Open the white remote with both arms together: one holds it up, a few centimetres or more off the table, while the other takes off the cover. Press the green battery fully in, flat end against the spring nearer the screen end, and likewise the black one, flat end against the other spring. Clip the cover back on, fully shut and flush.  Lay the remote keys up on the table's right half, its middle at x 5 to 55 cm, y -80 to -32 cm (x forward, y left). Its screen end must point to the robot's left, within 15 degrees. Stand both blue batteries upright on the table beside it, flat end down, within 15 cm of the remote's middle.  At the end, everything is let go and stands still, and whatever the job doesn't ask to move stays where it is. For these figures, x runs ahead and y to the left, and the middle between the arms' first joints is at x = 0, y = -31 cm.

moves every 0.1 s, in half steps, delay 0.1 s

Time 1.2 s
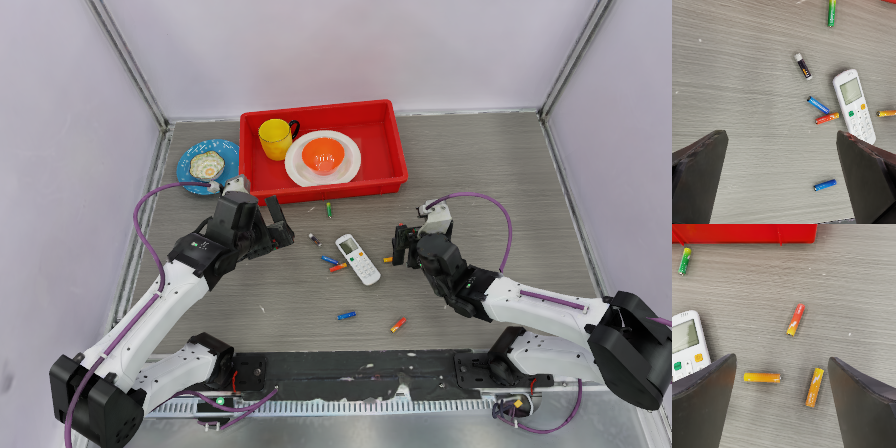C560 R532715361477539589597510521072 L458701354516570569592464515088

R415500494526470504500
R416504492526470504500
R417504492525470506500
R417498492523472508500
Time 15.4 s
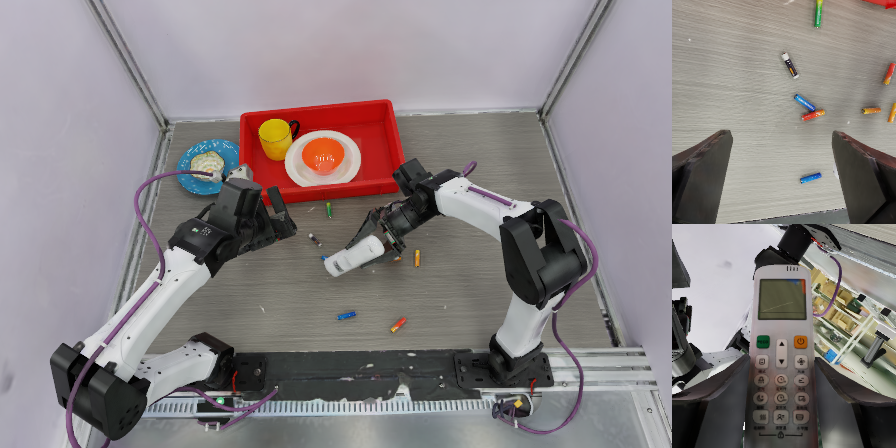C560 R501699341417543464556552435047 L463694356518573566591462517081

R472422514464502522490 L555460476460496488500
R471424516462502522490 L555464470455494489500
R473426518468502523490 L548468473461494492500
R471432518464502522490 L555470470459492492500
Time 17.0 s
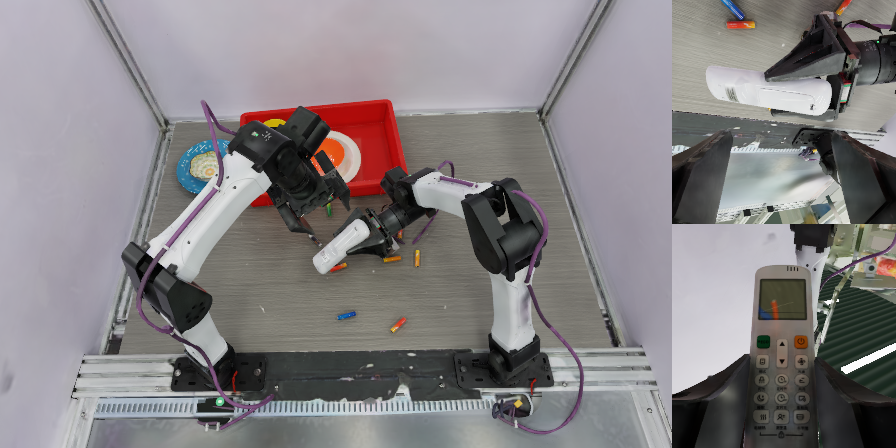C560 R494701348415521452549500413047 L490680354523594523583468546081

R476450506490496522490 L514510483483496502500
R476446506492498523490 L514508485485498501500
R478444507496498524490 L508508483489498502500
R481440503498498524490 L504504484491500502500
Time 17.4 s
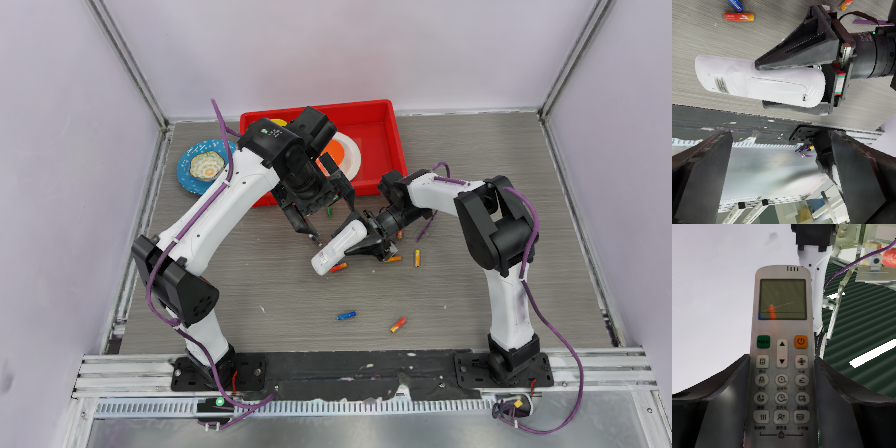C560 R493703349415519451549494413047 L492681354523596519582471549081

R483442502500496525490 L501500486493500502500
R484442500502496525490 L499502485493500502500
R485444501503496523490 L499502487493500502500
R485446501503498523490 L499502487493500502500
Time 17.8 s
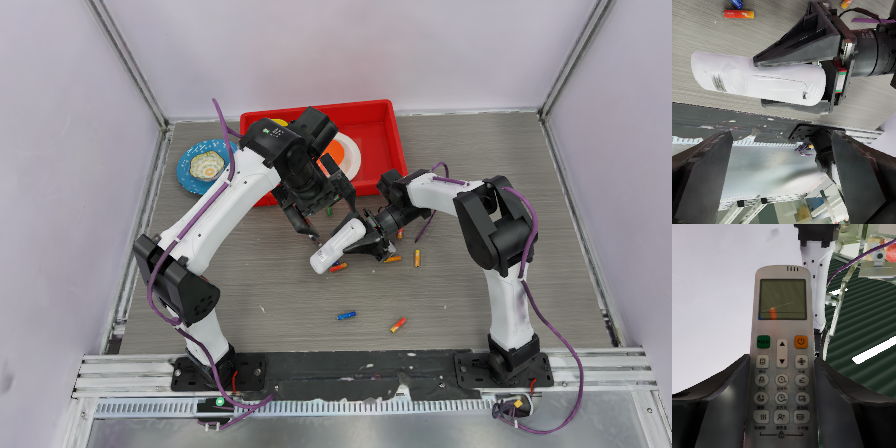C560 R492702349415517450549494413047 L492681353523596518582471549081

R491454504503498519490 L500502490
R497464503503500515490 L500502492
R501472502504500509490 L501500496
R502484499
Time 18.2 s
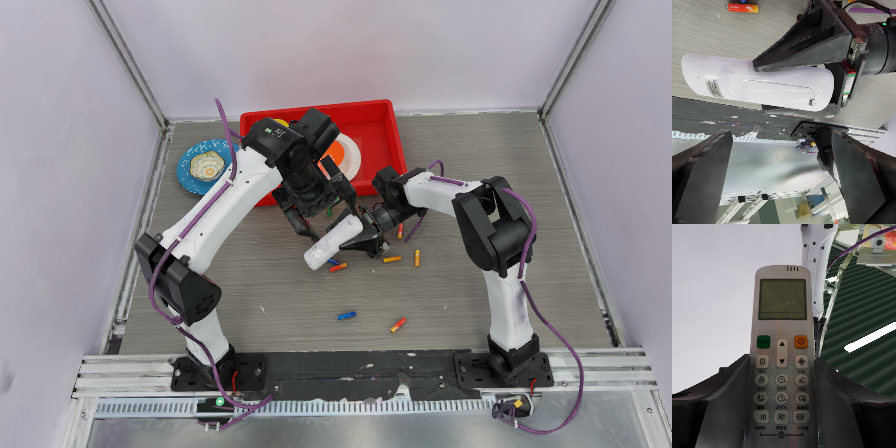C560 R491698350414510450550498414047 L492682352522596515583473550081

R502490499
R502492499
R502494499
hold
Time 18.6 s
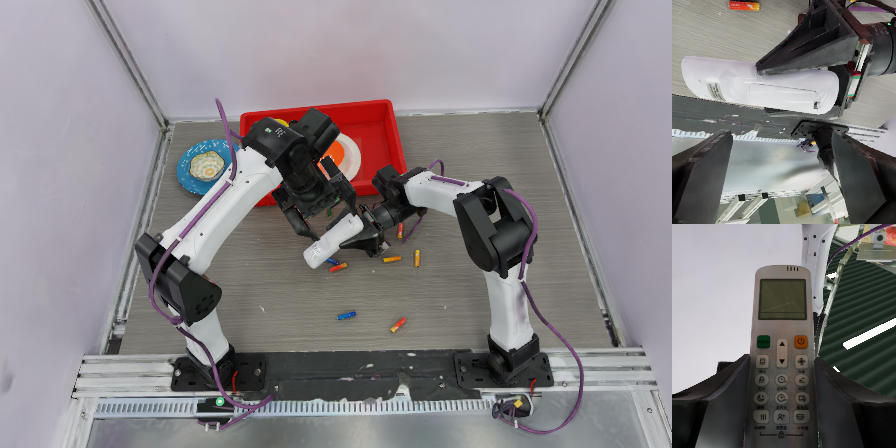C560 R491696350414509450550499414047 L492682352522596515583474550081

hold
hold
hold
hold
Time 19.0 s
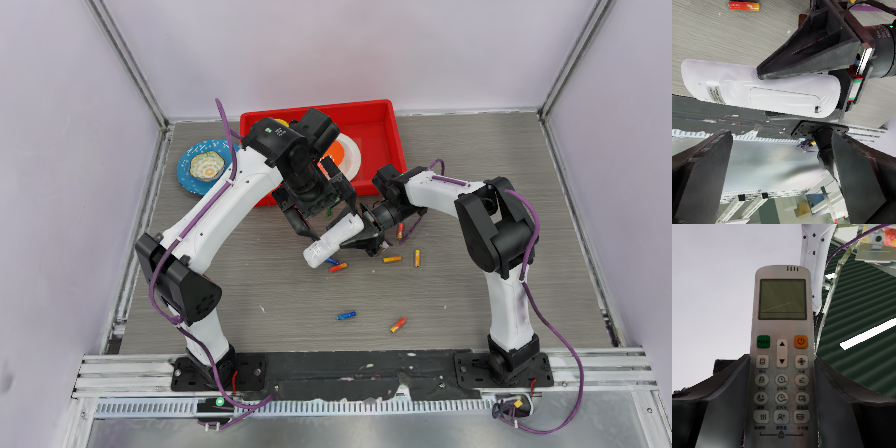C560 R491695349414509450551500414047 L492682352522596515583474550081

hold
hold
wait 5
L501508502500500502495
L503518503497498503495
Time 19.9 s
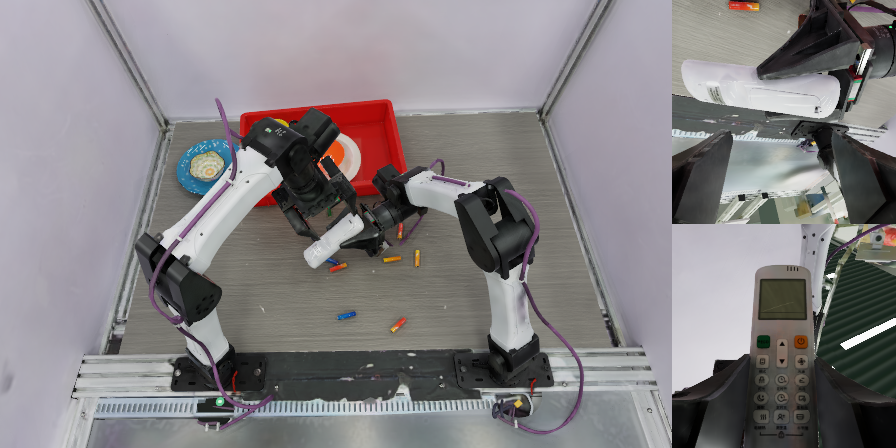C560 R491695349414509450551500414047 L492682352522596515583474550080

L505526503496498507500
L505532503496498509500
L503526503498498508500
L503524505498498508500
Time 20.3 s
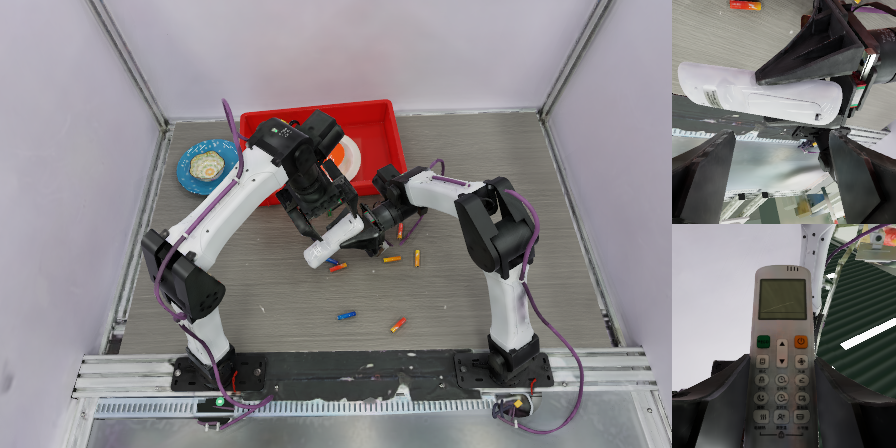C560 R491695349414509450551500414047 L493684352520597513583476550076

L499524506498498508500
L499526506498498510500
L499528506498498510500
L499528504498498510500
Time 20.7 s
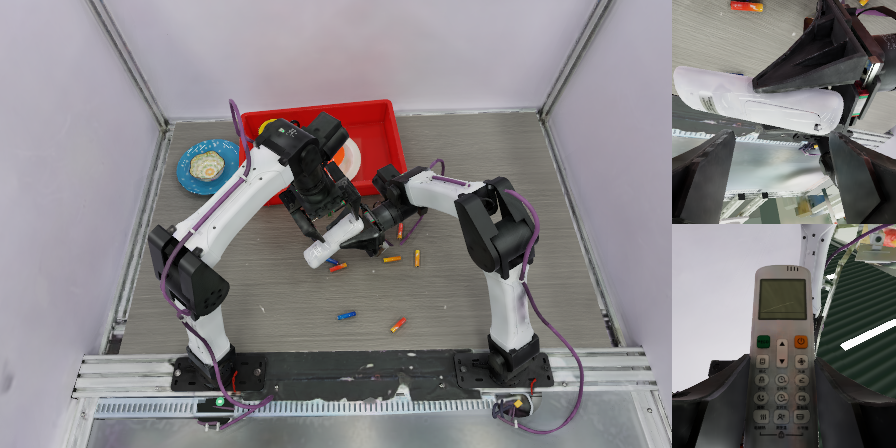C560 R491696349414509450551500414047 L494686352518598511583479551076

L499526504498498510500
L497520503500498508500
L495518503500498508500
L495516503500498508500
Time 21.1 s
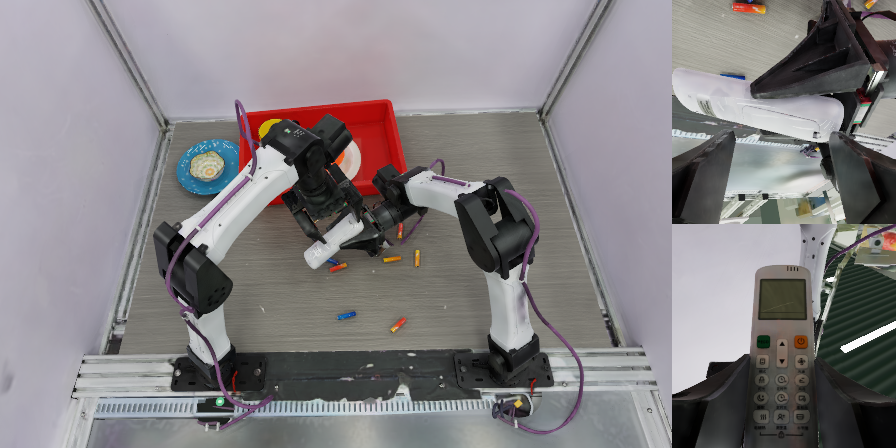C560 R491696349414511450551500414047 L495688352517598510584481551076

R500496500 L495516503501498506500
R500496500 L495516503501498506500
L495516503501498506500
L495514503501498506500
L495514503501500506500
R500496500 L495514503501500506500
R500496500 L495514503
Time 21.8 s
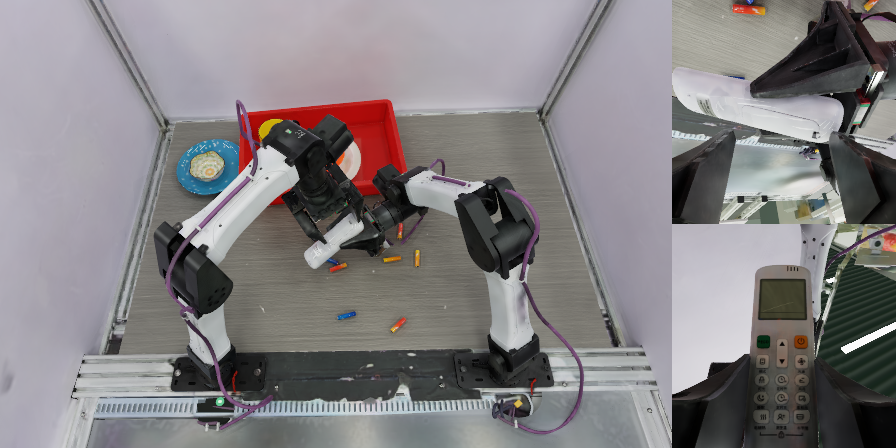C560 R491696349414511450550500414047 L495688353516598511583481552076

R500496500 L494512501
R500494500 L496516501
R500494500 L496518501
R500494500 L496516501
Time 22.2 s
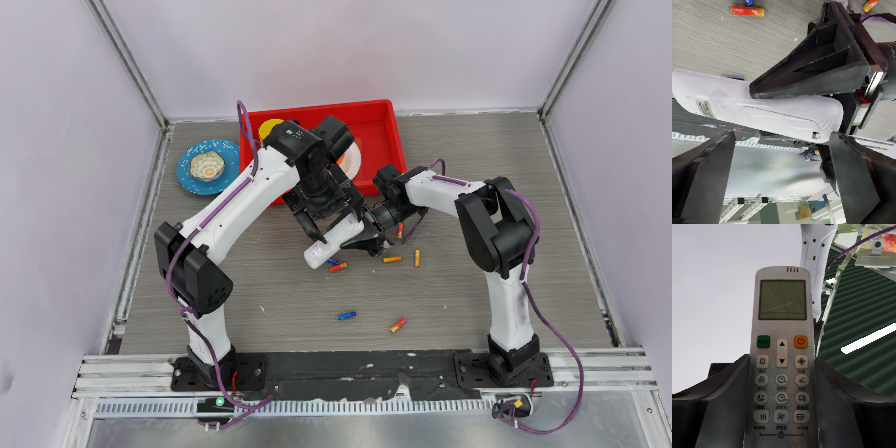C560 R491697349414511450550500414047 L495689353516598511583481552076

R500496500 L494514501497500505500
R500496500 L492512500497500505500
R500496500 L492512500497500505500
R500496500 L492510498497500505500
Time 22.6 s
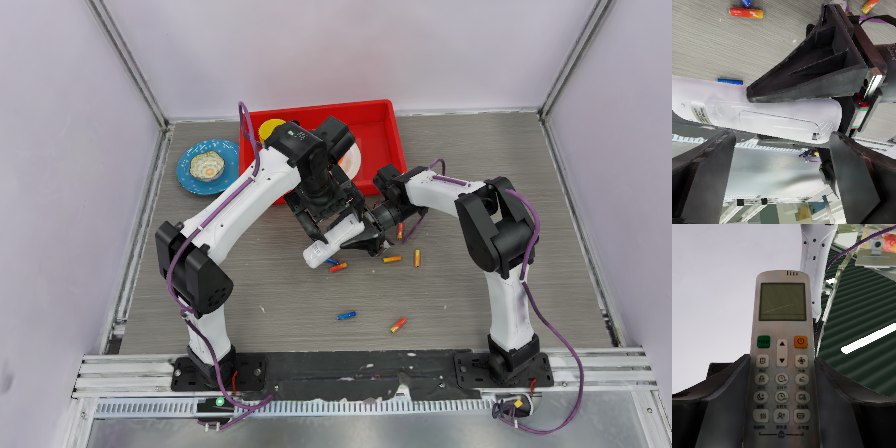C560 R491697349414511450550500414047 L496689353516598511584480551076

R500496500 L492510498497500505500
R500496500 L492510498497500505500
R500496500 L492510498
R500496500 L485488494503500497500
R500496500 L479466493507500489500
R500494500 L472446489511502482500
R500494500 L469424482514502477500
L471426485512502478500
R500508500 L481436483509504482500
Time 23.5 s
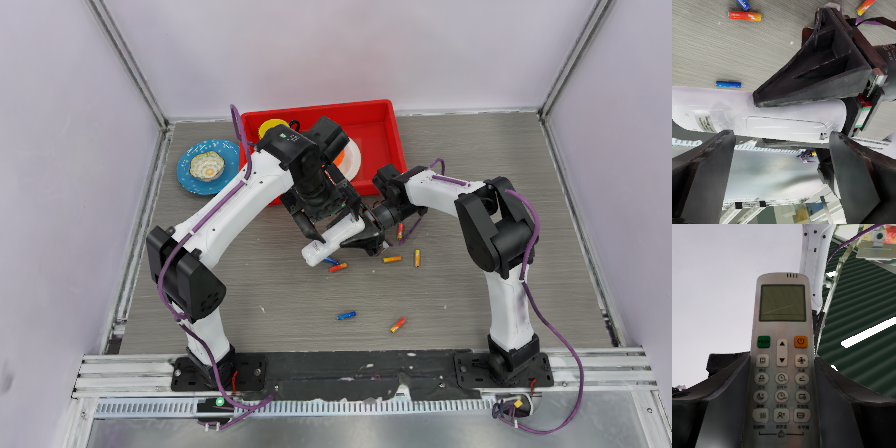C560 R491695350414508450550500414047 L493687353519597515582476552076

R499512498 L492454484506506485500
R499514498503500495490 L497468485503508488500
R499516498504500493490 L497468485501508488500
R499516498504500493490 L497468487503506488500
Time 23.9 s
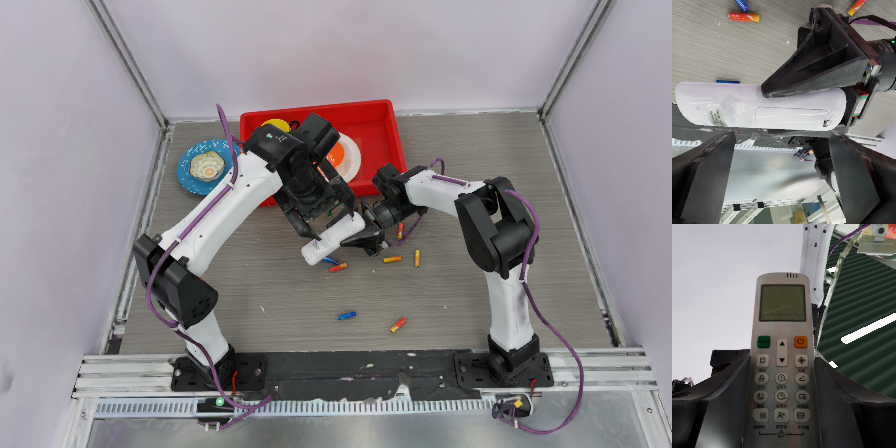C560 R491694350414506450550500414047 L492684353521596518581473551076

R499514498502500492490 L497468489503506488500
R499514498502500492490 L496472491502504490500
R500514498502500492490 L498482493501502494500
R500514498501500494490 L500494498
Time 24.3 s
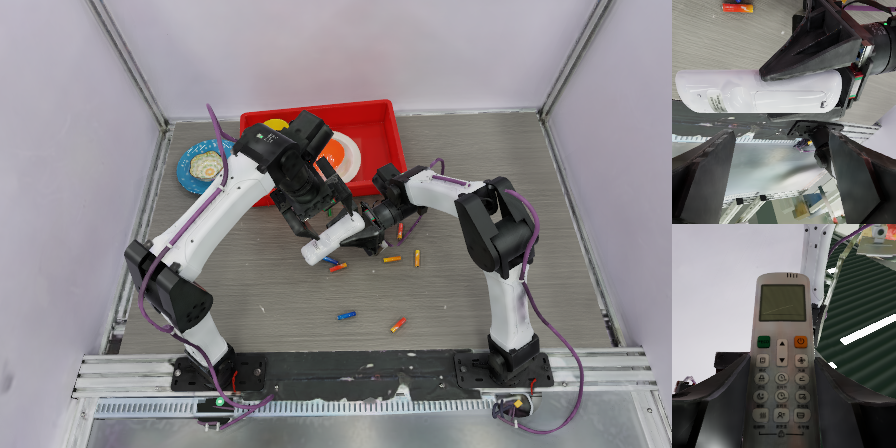C560 R491694350414507450550500414047 L491681351526595518581468549076

R500510498
R500506498 L503502503
R500504498 L503502505
L503502505
